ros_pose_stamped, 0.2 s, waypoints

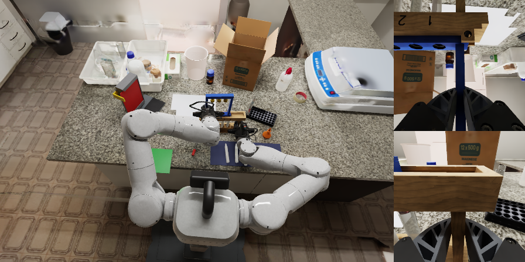R 566 -173 64, 96 10 -25, 10 -99 0, 14. L 549 25 214, 91 10 -41, -11 99 0, 12. Camera -166 30 1079, 54 3 -84, 8 -100 1
right_pose: {position: {x: 0.5656, y: -0.1732, z: 0.0638}, orientation: {x: -0.790, y: -0.042, z: -0.611, w: 0.031}}
right_gripper: {position: 0.0140}
left_pose: {position: {x: 0.5494, y: 0.0248, z: 0.2145}, orientation: {x: -0.049, y: 0.839, z: 0.029, w: 0.541}}
left_gripper: {position: 0.0121}

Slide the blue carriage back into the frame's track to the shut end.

right_pose: {position: {x: 0.5648, y: -0.1734, z: 0.0617}, orientation: {x: -0.791, y: -0.043, z: -0.609, w: 0.030}}
right_gripper: {position: 0.0000}
left_pose: {position: {x: 0.5510, y: -0.0095, z: 0.2124}, orientation: {x: -0.044, y: 0.841, z: 0.026, w: 0.539}}
left_gripper: {position: 0.0000}
